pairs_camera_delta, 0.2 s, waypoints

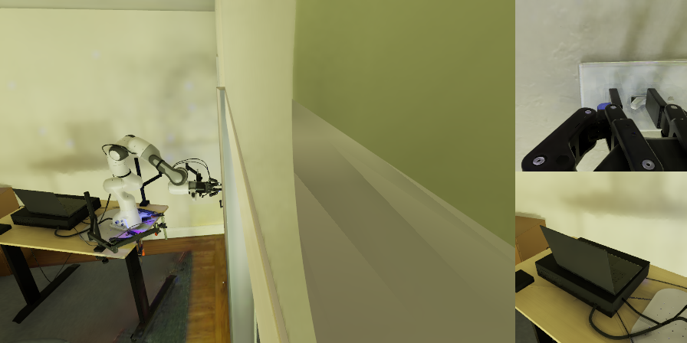R -234 103 1848, 99 -1 11, 4 -90 -43, 28. Camera 1154, 0 -91 -41

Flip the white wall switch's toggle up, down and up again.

position x=+0 y=-3 z=-6 rotation rx=-0.8 ry=+2.0 rz=-1.6 grip=+1
